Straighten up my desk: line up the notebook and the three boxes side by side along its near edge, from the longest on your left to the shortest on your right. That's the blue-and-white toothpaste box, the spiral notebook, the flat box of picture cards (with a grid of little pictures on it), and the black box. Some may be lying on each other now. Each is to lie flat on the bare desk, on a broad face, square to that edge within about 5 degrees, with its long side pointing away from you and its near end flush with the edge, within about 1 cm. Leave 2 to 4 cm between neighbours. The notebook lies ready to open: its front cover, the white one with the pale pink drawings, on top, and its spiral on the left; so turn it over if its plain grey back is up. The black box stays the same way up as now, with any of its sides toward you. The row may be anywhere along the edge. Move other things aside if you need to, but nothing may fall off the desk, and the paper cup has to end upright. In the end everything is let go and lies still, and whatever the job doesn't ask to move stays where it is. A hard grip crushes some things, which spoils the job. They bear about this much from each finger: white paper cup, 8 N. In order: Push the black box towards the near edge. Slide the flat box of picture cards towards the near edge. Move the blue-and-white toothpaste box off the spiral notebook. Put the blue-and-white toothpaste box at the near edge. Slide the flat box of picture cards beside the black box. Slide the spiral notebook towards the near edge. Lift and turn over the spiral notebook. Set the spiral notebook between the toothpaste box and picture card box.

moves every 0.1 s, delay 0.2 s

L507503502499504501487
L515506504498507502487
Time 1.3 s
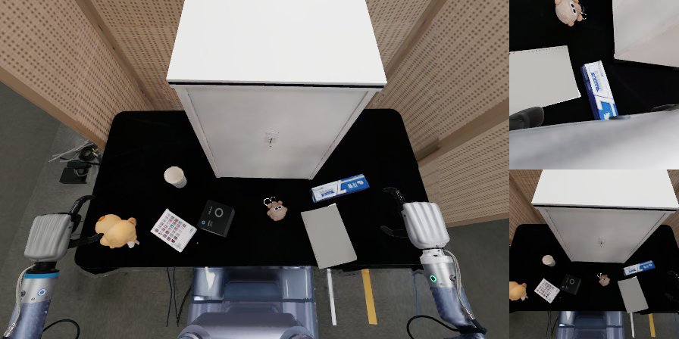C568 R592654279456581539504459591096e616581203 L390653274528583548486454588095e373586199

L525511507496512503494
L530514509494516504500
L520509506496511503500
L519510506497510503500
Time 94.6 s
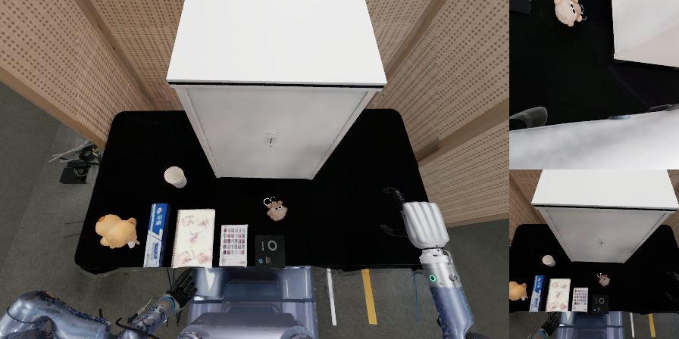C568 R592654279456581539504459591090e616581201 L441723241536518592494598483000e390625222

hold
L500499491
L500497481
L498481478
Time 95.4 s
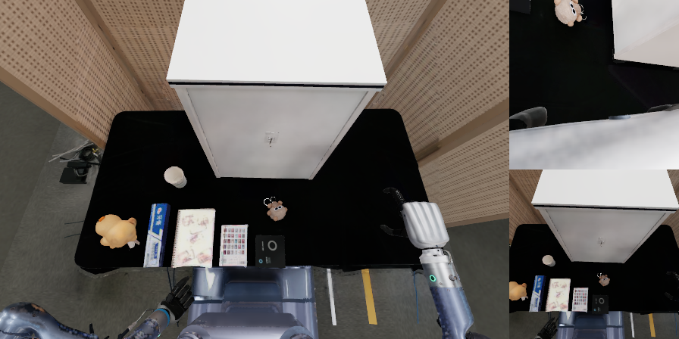C568 R592654279456581539504459591090e616581201 L440713234536517592495598484007e386622216

L477476487500500500540
L489487492500500500540
L497496496500500500534
L501499499500500500520
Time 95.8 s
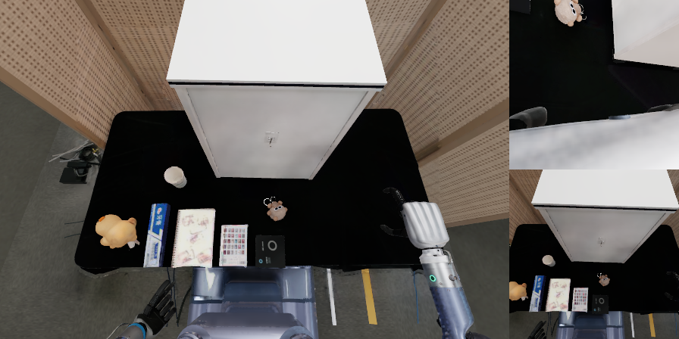C568 R592654279456581539504459591090e616581201 L430701228536517592494598484073e378609211

L500500499500500500508
hold
hold
hold
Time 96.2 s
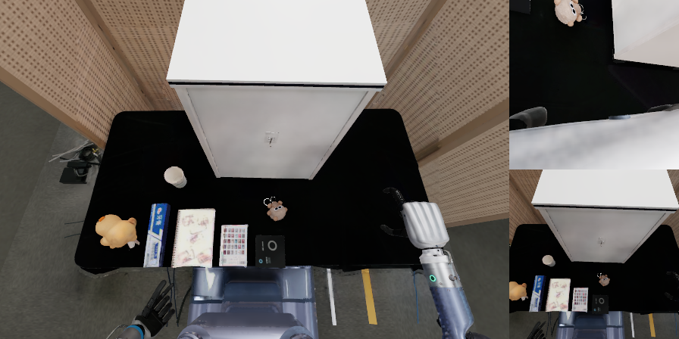C568 R592654279456581539504459591090e616581201 L430701228536517592494599484089e377608210

hold
hold
hold
hold
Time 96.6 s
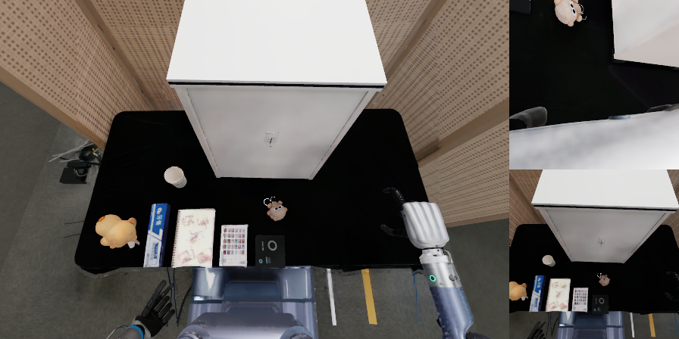C568 R592654279456581539504459591090e616581201 L430701228536517592494599484089e377608210

hold
hold
hold
hold
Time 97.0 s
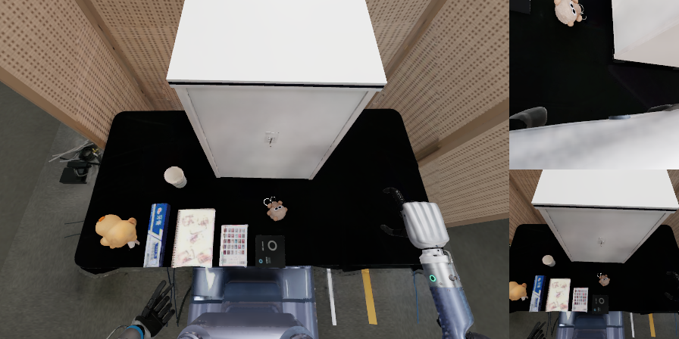C568 R592654279456581539504459591090e616581201 L430701228536517592494599484089e377608210

hold
hold
hold
hold
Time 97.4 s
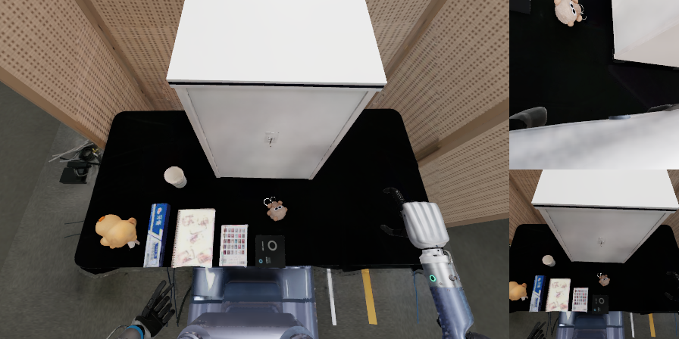C568 R592654279456581539504459591090e616581201 L430701228536517592494599484089e377608210

done
